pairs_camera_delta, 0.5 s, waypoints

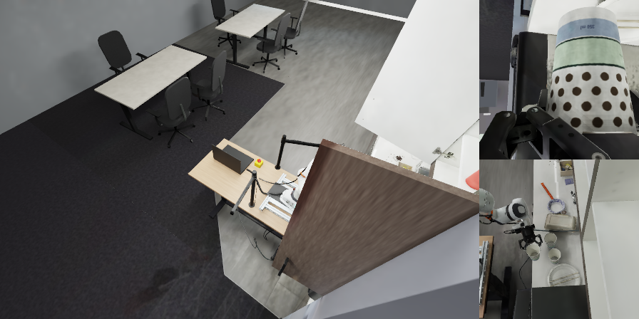R 903 462 1776, -28 95 -12, 95 25 -20, 81. Camera 1880, 0 -62 -78

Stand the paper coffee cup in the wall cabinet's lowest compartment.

position x=+7 y=-11 z=-12 rotation rx=+0.0 ry=-1.3 rz=-1.6 grip=+1
